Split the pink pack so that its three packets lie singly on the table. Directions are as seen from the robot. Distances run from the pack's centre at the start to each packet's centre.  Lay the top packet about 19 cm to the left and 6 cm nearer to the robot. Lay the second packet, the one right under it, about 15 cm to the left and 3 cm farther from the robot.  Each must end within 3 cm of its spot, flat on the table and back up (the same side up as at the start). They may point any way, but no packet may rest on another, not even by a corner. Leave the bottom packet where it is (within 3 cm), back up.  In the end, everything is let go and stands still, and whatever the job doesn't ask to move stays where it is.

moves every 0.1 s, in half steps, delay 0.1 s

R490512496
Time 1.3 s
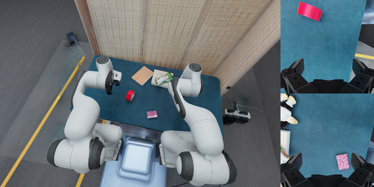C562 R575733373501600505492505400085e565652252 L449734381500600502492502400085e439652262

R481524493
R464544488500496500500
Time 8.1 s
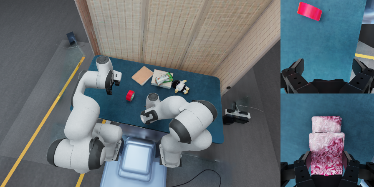C562 R525798357501600501513501401054e558644296 L449734381500600502492502400085e439652262

R449488491
R435490489498502500490
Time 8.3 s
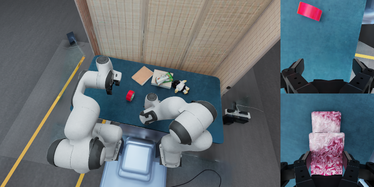C562 R522796356500600501513501401054e558644295 L449734381500600502492502400085e439652262

R447494491
R448500493
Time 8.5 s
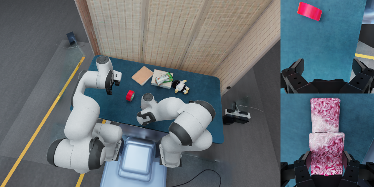C562 R515795355500600500512500401054e557645294 L449734381500600502492502400085e439652262

R443502492500502500490
R427504487
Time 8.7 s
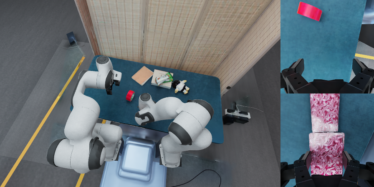C562 R510795354500600500512500401054e556645296 L449734381500600502492502400085e439652262

R429508490
R434514493500502500490
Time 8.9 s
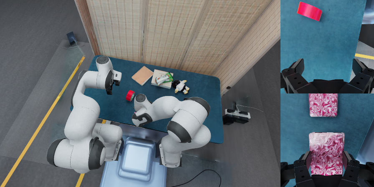C562 R502795352500600500512500401054e554646299 L449734381500600502492502400085e439652262

R446514493
R448520493
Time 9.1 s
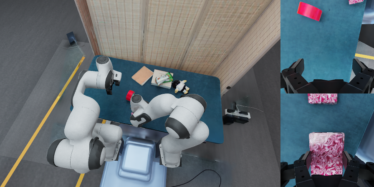C562 R495797351500600500511500401054e552647303 L449734381500600502492502400085e439652262

R454522494502502498490
R460522495
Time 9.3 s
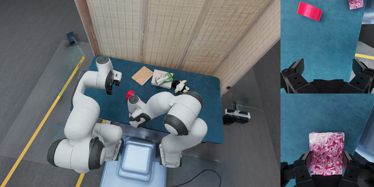C562 R491798350500600500511500401054e550648307 L449734381500600502492502400085e439652262

R474524499
R484524501
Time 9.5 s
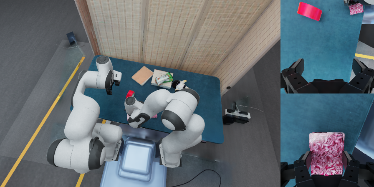C562 R487801350501600500510500400054e548650312 L449734381500600502492502400085e439652262

R482526497
R486518500
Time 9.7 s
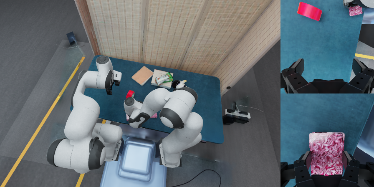C562 R485803349501600500510500400054e547651315 L449734381500600502492502400085e439652262

R493512503
R498514502
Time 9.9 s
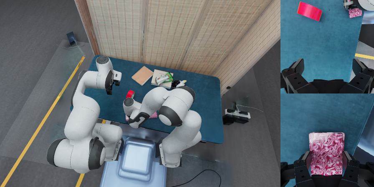C562 R484805350501600500510500400054e545652317 L449734381500600502492502400085e439652262

R496518499
R494518501
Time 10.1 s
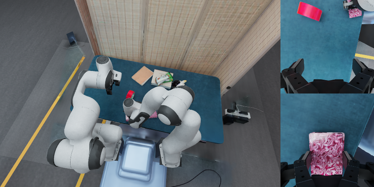C562 R484806349501600500510500400054e545653318 L449734381500600502492502400085e439652262

R496510501
R498510500
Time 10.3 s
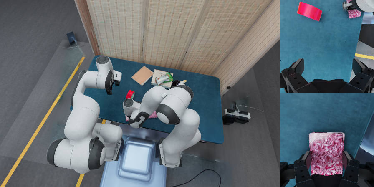C562 R483808349501600500510500400054e544654319 L449734381500600502492502400085e439652262

R500510502
R500510502
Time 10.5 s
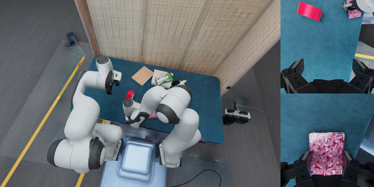C562 R483808349501600500510500400054e543654320 L449734381500600502492502400085e439652262

R498506502
R498502502500500502518
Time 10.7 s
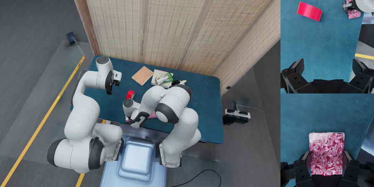C562 R483809349501600500510500400054e543655321 L449734381500600502492502400085e439652262

R500502500500500500518
R500504500500500500518
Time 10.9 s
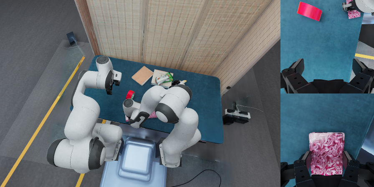C562 R483809350500600500510500400058e543655321 L449734381500600502492502400085e439652262

R500502500500500500510
hold
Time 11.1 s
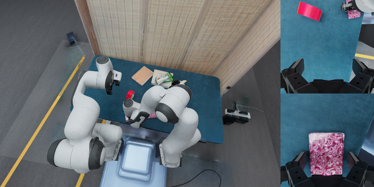C562 R483809349501600500510500400071e543655321 L449734381500600502492502400085e439652262

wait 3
R502488500
R504476501
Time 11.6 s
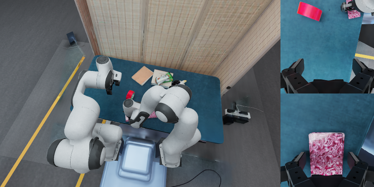C562 R483809350500600500510500400072e543654321 L449734381500600502492502400085e439652262

R528454503
R550440505
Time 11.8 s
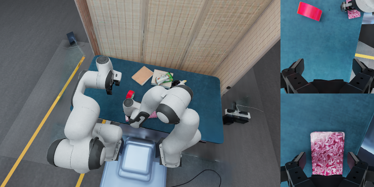C562 R483807350500600500510500400072e544654320 L449734381500600502492502400085e439652262

R570452508
R570472506
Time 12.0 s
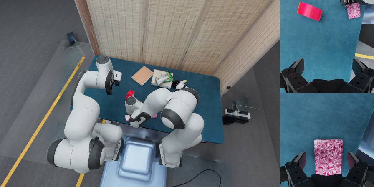C562 R490800351500600501510501400072e549649311 L449734381500600502492502400085e439652262

R566486503
R565488509500498502500
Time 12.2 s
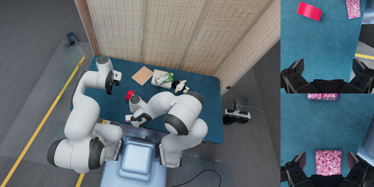C562 R497798352501600500510500400072e552647305 L449734381500600502492502400085e439652262

R569488510
R570494508500498500500
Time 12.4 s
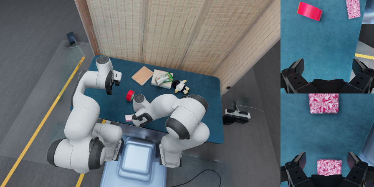C562 R504797353500600501510501401072e554646300 L449734381500600502492502400085e439652262

R569498510
R569500510500498500500
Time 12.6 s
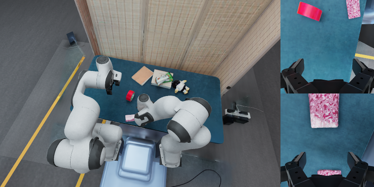C562 R511796354500600500511500401072e555645297 L449734381500600502492502400085e439652262

R569500510
R542500505
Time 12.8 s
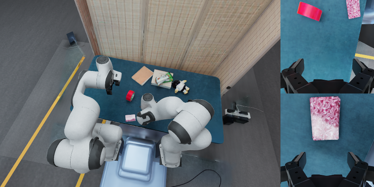C562 R518797355501600500511500401072e556645295 L449734381500600502492502400085e439652262

R532500506
R532502504500498502500
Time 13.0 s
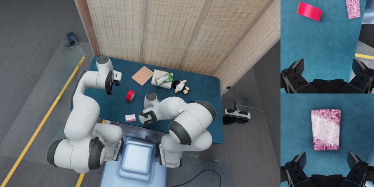C562 R522797356501600500511500401072e557644295 L449734381500600502492502400085e439652262

R544504506
R536502504
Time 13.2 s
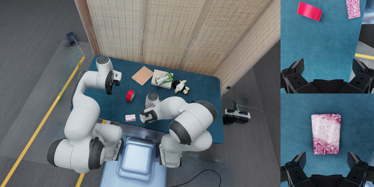C562 R526797357500600500512500401072e558644295 L449734381500600502492502400085e439652262

R522502502
R518500503
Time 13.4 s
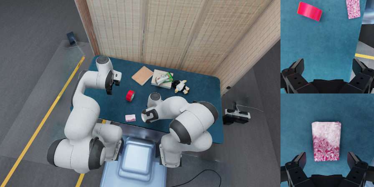C562 R529797357500600500512500401072e559644295 L449734381500600502492502400085e439652262

R518504503
R516506501
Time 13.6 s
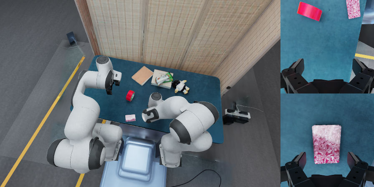C562 R530797358500600500512500401072e559644295 L449734381500600502492502400085e439652262

R516508501
R516508501
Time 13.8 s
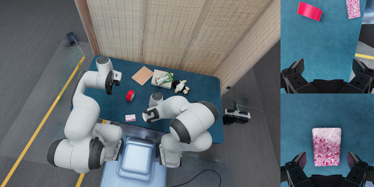C562 R532798358500600500512500401072e559644295 L449734381500600502492502400085e439652262

R512506502
R506504501
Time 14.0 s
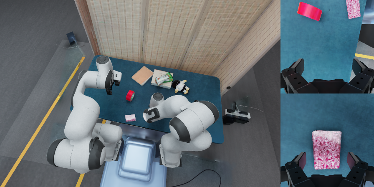C562 R533799358500600500512500401072e559644296 L449734381500600502492502400085e439652262

hold
hold
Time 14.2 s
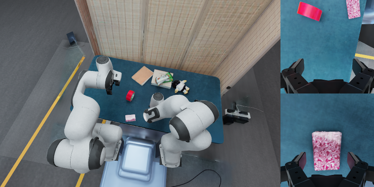C562 R533799358500600500512500401072e559644297 L449734381500600502492502400085e439652262

hold
R502510500
R502520500
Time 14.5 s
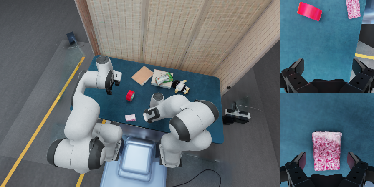C562 R533799358500600500512500401072e559645297 L449734381500600502492502400085e439652262

R500530500
R498532500
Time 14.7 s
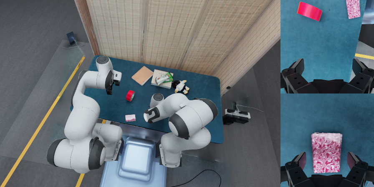C562 R534802358500600500512500401072e559645301 L449734381500600502492502400085e439652262

R498526502
R500522500
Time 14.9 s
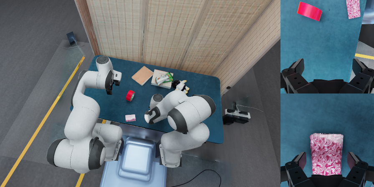C562 R533805358500600500512500401072e558646306 L449734381500600502492502400085e439652262

R502514502
R502508500
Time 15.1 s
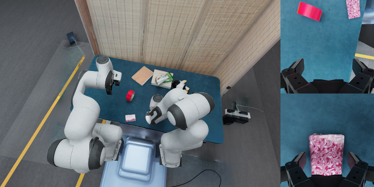C562 R533807358500600500512500401072e559647310 L449734381500600502492502400085e439652262

R500504502500498500494
R498500500500498498494
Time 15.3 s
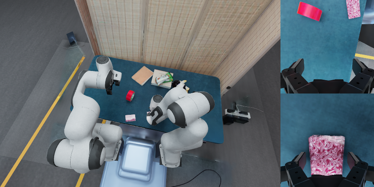C562 R534808358500600500513500401071e559647312 L449734381500600502492502400085e439652262

R498502500500500500466
R500500498500502500470
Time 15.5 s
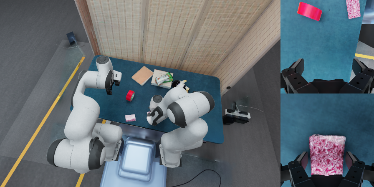C562 R534808358500600500513500401064e559648312 L449734381500600502492502400085e439652262

R500500500500500500474
R500500500500500500482
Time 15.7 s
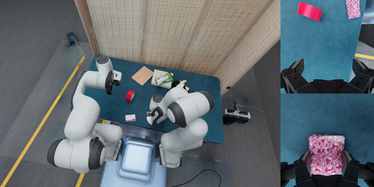C562 R534808358500600500513500401054e559648312 L449734381500600502492502400085e439652262

R500492500500500500482
R498484500500500500482
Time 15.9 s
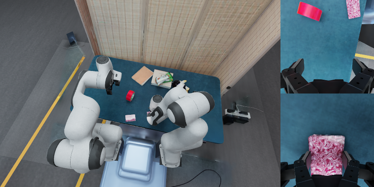C562 R534808358500600500513500401053e559647311 L449734381500600502492502400085e439652262

R491466503
R483456503
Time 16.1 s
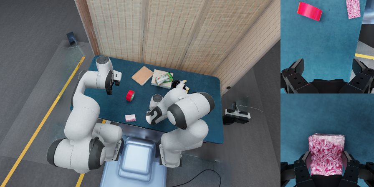C562 R533806358500600501513501401053e559647308 L449734381500600502492502400085e439652262

R470458507
R461468512
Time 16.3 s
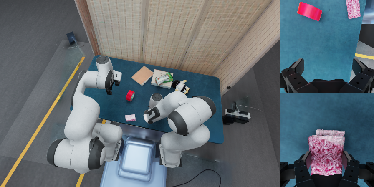C562 R531801359500600501513501401053e558645302 L449734381500600502492502400085e439652262

R476486508
R494496501
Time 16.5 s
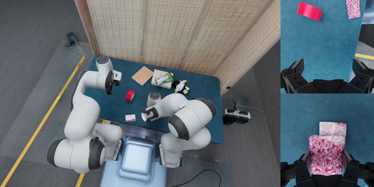C562 R527798360500600501513501401053e558645299 L449734381500600502492502400085e439652262

R505502495
hold
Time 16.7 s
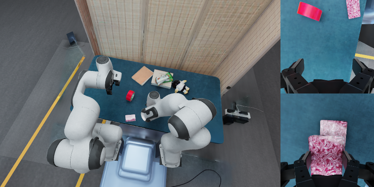C562 R527798360500600500513500401053e558645299 L449734381500600502492502400085e439652262

hold
hold
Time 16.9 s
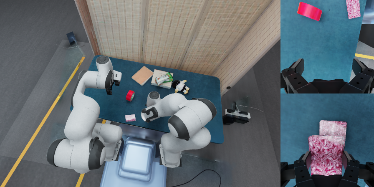C562 R527798360500600500513500401053e558645299 L449734381500600502492502400085e439652262

R489494506
R478490508
R453490516
